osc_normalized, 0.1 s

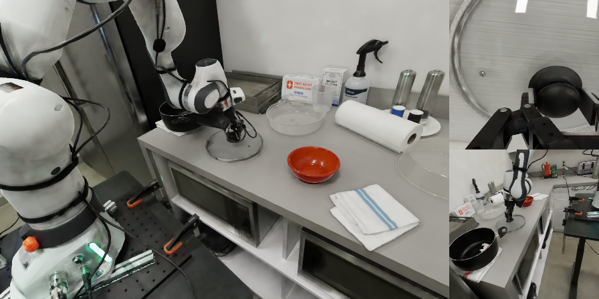R 608 160 47, 27 5 -96, -20 98 0, 46. Camera 36 -470 562, 52 64 -56, 71 -69 -12

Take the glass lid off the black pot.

[0.000, 0.000, 0.000, -0.002, 0.004, 0.000, 0.85]
